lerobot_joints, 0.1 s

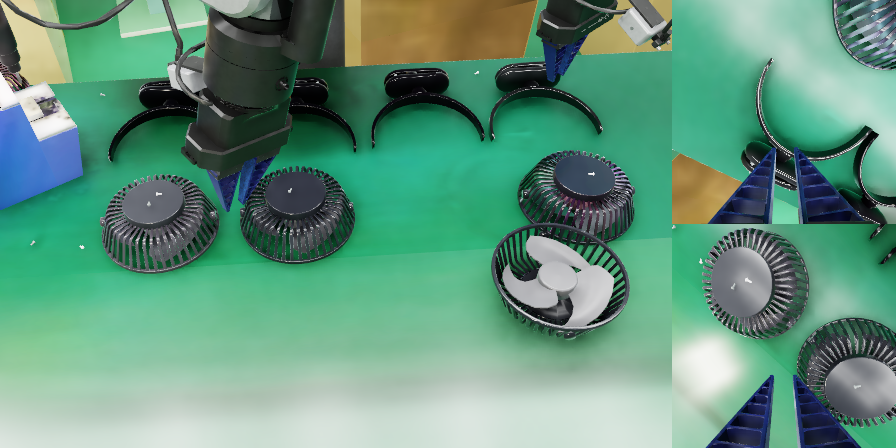R joints -79 -20 66 -57 -61 91 104, 442 -92 83, -2 -28 -96, -64 74 -20, 21. L joints -21 92 -47 -124 69 59 8, 220 356 70, 2 2 -100, 59 -81 -1, 21. Camera 972 -6 624, -67 4 -75, 7 100 -1
{"right_j1.pos": -79.0, "right_j2.pos": -19.7, "right_j3.pos": 66.2, "right_j4.pos": -56.9, "right_j5.pos": -61.4, "right_j6.pos": 90.7, "right_j7.pos": 104.0, "right_grip.pos": 20, "left_j1.pos": -20.7, "left_j2.pos": 91.6, "left_j3.pos": -47.4, "left_j4.pos": -123.7, "left_j5.pos": 69.3, "left_j6.pos": 59.4, "left_j7.pos": 8.0, "left_grip.pos": 20}

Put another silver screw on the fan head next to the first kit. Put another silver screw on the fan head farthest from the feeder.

{"right_j1.pos": -78.1, "right_j2.pos": -20.8, "right_j3.pos": 64.6, "right_j4.pos": -55.7, "right_j5.pos": -59.6, "right_j6.pos": 90.7, "right_j7.pos": 116.7, "right_grip.pos": 20, "left_j1.pos": -12.7, "left_j2.pos": 97.5, "left_j3.pos": -50.0, "left_j4.pos": -133.3, "left_j5.pos": 59.2, "left_j6.pos": 53.3, "left_j7.pos": 8.8, "left_grip.pos": 20}
